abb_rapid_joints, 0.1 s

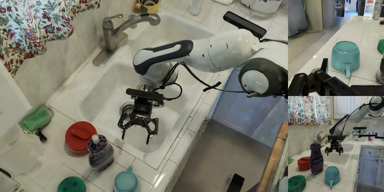R joints -22 58 17 -83 50 88 40, 591 153 100, -30 94 -17, 95 30 0, 89. Camera 362 481 1007, 28 -48 -83, -87 -50 0
MoveAbsJ [-22.3,58.2,17.4,-82.7,50.4,88.3,40.5], vmax, fine, tool0;
g_MoveTo 88.5;

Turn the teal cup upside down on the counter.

Stop;
